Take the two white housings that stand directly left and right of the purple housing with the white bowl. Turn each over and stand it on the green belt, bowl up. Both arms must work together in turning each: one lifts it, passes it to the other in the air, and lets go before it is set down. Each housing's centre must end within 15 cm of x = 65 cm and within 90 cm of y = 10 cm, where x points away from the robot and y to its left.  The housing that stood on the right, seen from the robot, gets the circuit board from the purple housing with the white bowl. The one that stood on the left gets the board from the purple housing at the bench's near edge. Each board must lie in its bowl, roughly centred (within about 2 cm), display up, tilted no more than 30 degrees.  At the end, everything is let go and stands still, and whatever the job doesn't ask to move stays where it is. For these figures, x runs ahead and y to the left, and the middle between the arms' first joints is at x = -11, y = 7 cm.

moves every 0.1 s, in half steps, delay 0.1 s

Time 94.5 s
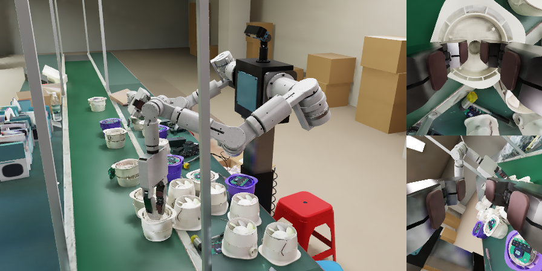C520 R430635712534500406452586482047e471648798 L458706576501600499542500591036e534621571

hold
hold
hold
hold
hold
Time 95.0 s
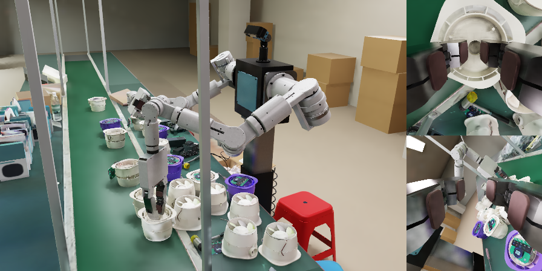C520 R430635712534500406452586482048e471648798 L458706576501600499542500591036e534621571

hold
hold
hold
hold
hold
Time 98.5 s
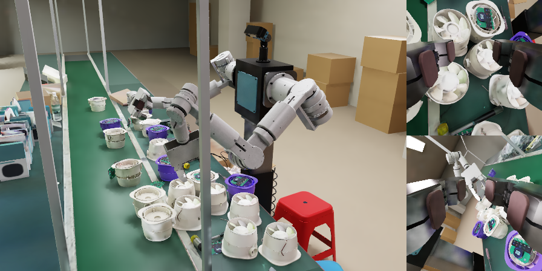C520 R430635712534500406452586482045e471648798 L497675614512577563594470518079e549634560

L569494583536540507500
L571496584536540507500
L575498581533538508500
L579500580533538508500
L587508575536540507500
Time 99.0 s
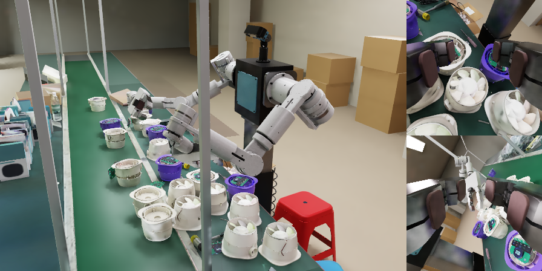C520 R430635712534500406452586482049e471648798 L519674638536553577593481469079e551647570

L593512571534540506500
L600528552530536505500
L602540531528532506500
Re500498500 L562526517516516502500e529532509
L548526509510510502500
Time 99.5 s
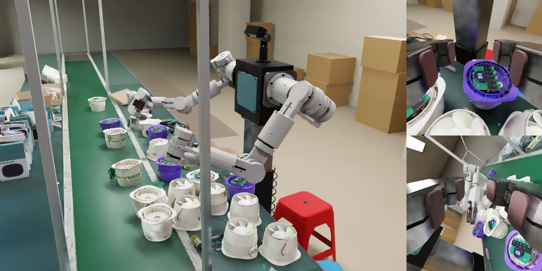C520 R430635712534500406452586482048e471648798 L541679650556536575581498441079e556658580

L563540504512516502500
L557540506510514502500
L540534508506508500500
L519522505
L508510503
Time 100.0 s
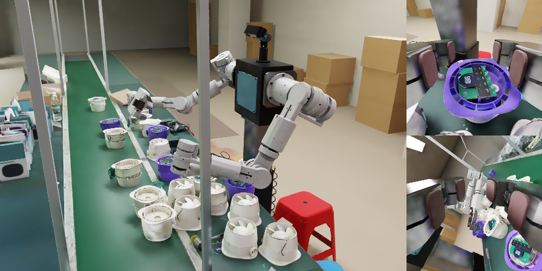C520 R430636712534500406452586483044e471648798 L553688651562531572575504434079e562664581

Le504498489
Le502498488
hold
hold
hold
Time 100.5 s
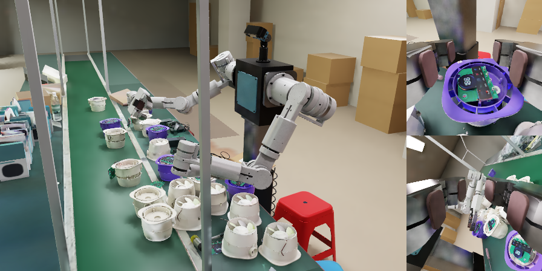C520 R430636712534500406452586483045e471648798 L553688652563530572574504433079e563665581

hold
hold
hold
hold
hold
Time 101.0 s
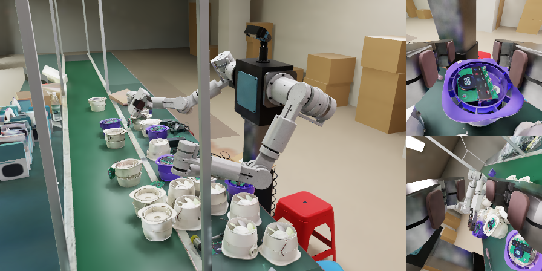C520 R430636712534500406452586483048e471648798 L553688652563530572574504433079e563665581

hold
hold
hold
hold
hold
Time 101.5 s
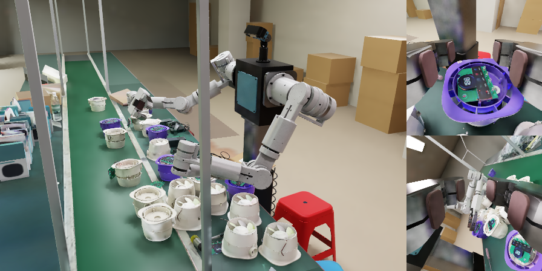C520 R430636712534500406452586483047e471648798 L553688652563530572574504433079e563665581

hold
hold
hold
hold
hold
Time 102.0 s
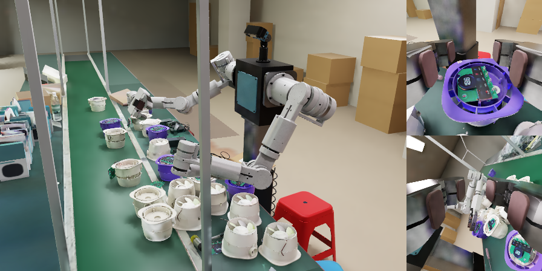C520 R430636712534500406452586483046e471648798 L553688652563530572574504433079e563665581

hold
hold
hold
hold
hold
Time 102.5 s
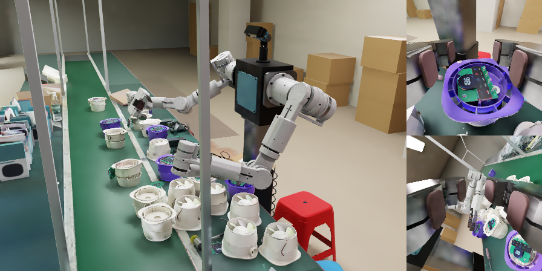C520 R430636712534500406452586483045e471648798 L553688652563530572574504433079e563665581

hold
hold
hold
hold
hold
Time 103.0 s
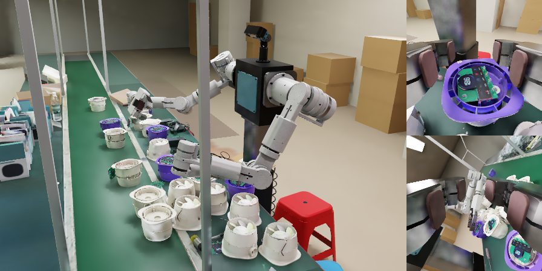C520 R430636712534500406452586483049e471648798 L553688652563530572574504433079e563665581

hold
hold
hold
hold
hold
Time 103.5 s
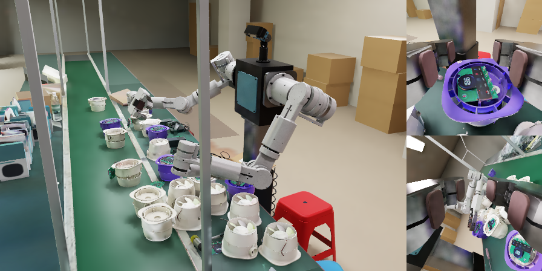C520 R430636712534500406452586483048e471648798 L553688652563530572574504433079e563665581

hold
hold
hold
hold
hold
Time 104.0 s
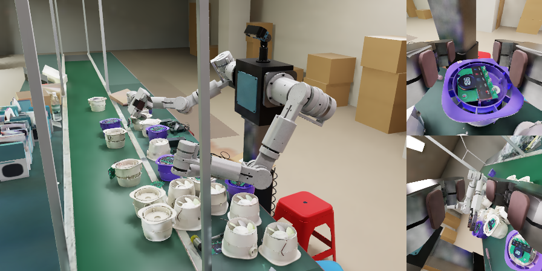C520 R430636712534500406452586483046e471648798 L553688652563530572574504433079e563665581

hold
hold
hold
hold
hold
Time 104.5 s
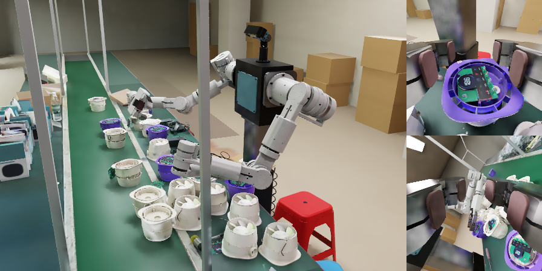C520 R430636712534500406452586483045e471648798 L553688652563530572574504433079e563665581

hold
hold
hold
hold
hold
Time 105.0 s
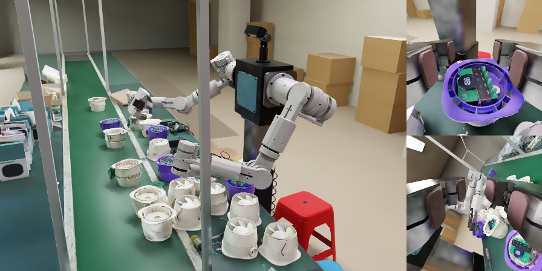C520 R430636712534500406452586483047e471648798 L553688652563530572574504433079e563665581

hold
hold
hold
hold
hold
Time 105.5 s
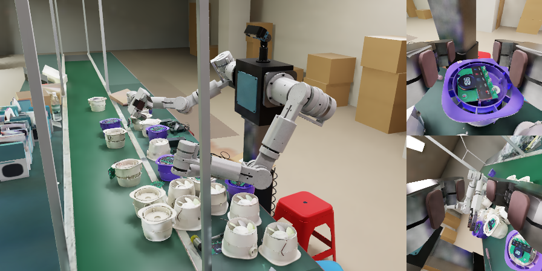C520 R430636712534500406452586483048e471648798 L553688652563530572574504433079e563665581

hold
hold
L501506498500500500467
L502512494500500500467
L507524494
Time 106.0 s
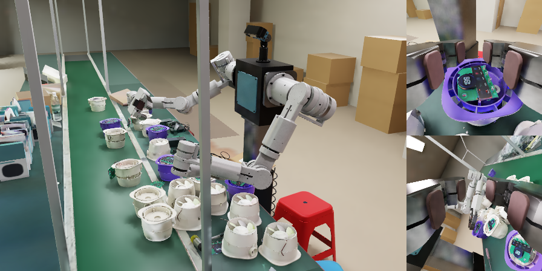C520 R430636712534500406452586483045e471648798 L553689651563531572574505433045e563665581

R500500500500500500505 L508532496500498500500
L507530498
L506526500
L506516502
L504506501
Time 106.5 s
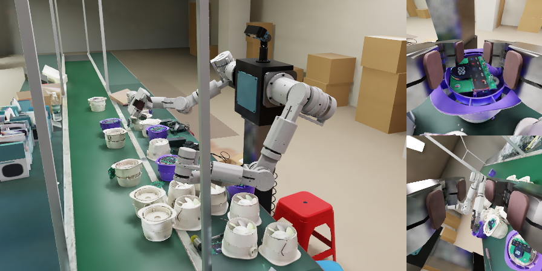C520 R430636712534500406452586483046e471648798 L555695651562531572575505434046e566666581

hold
hold
hold
hold
hold
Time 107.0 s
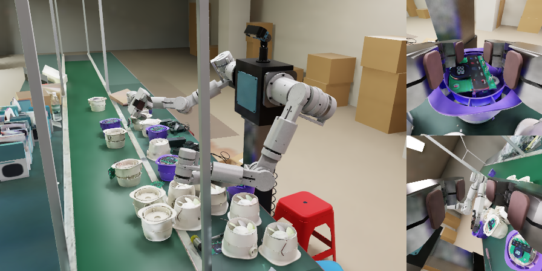C520 R430636712534500406452586483049e471648798 L555696651562530572575505434046e566667581

hold
hold
hold
hold
hold
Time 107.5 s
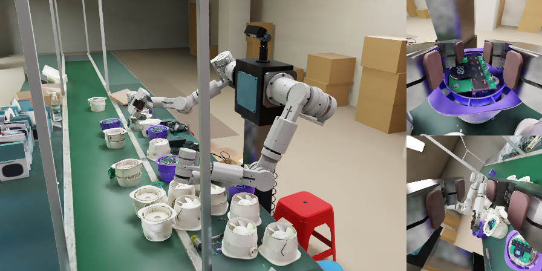C520 R430636712534500406452586483047e471648798 L555696651562530572575505434046e566667581

hold
hold
hold
hold
hold
